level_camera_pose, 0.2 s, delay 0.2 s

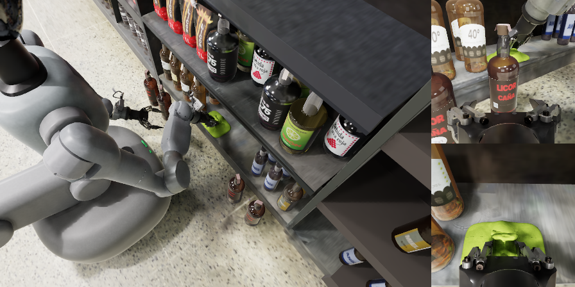R -1 1164 807, 51 77 38, 59 0 -80, 39. L -278 1155 808, 90 43 8, 9 0 -100, 96. Camera 1302, 0 87 50, 100 0 0
R500791452551577538559500420039 L431789452590543508509500400096

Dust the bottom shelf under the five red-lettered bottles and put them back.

R490789442551577538560500420000 L430789452590543508509500400096
